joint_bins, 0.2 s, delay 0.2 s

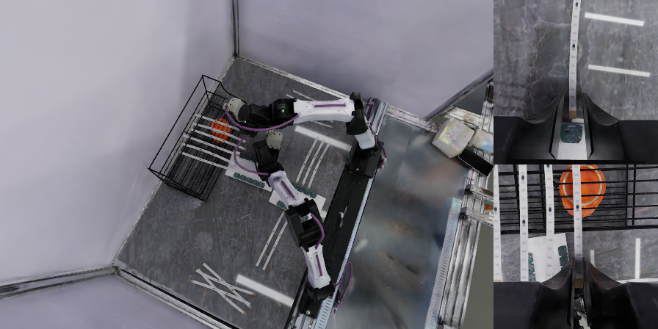R joints 25 123 119 -48 18 20, 503 -113 191, 67 -2 -74, -2 -100 1, 8. L joints -43 136 99 -12 28 27, 376 -131 22, 10 -74 -66, -99 -16 3, 23. Camera 305 291 1142, 12 -28 -95, -91 -42 1

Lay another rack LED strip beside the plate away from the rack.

128 128 128 128 128 128 0 130 107 106 133 123 122 75
